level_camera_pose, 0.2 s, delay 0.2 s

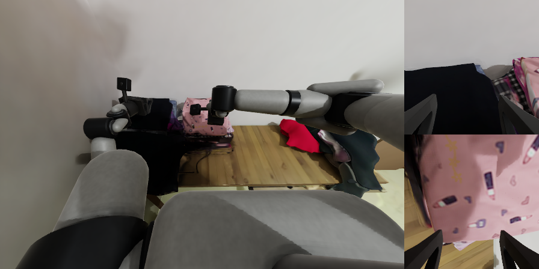R 60 340 442, 0 84 54, 7 -54 84, 52. L -267 268 488, 20 17 96, 98 0 -20, 57. Base. Camera 624, 0 71 70, 100 0 0
R515585360500584554507446584052 L433567372520517596598500480057 B500500500

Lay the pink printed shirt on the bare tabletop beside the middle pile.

R509587357502587550504450587053 B500500501
